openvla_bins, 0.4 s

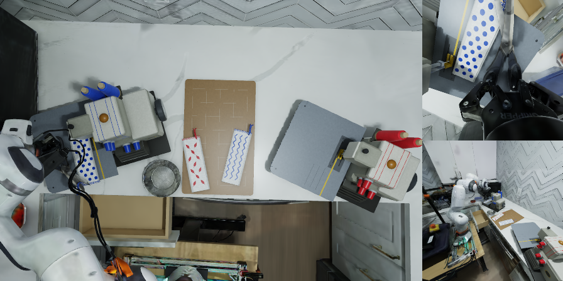R -532 36 1037, 0 4 100, -75 66 -3, 51. Camera 1147, 0 -3 -100

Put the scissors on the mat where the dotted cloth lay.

128 128 109 128 128 128 34
